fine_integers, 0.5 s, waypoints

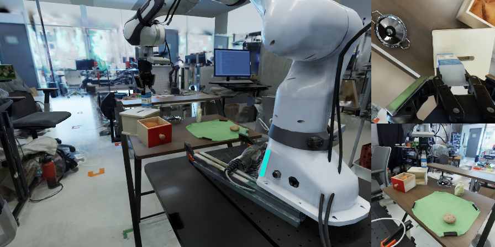R 712 229 200, 1 1 -100, -67 74 0, 37. Camera -311 396 350, 89 -34 -30, -35 -94 0
71156,22862,20039,-11304,29169,159,3738

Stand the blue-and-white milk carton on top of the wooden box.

70992,27730,21191,-11672,29151,69,2
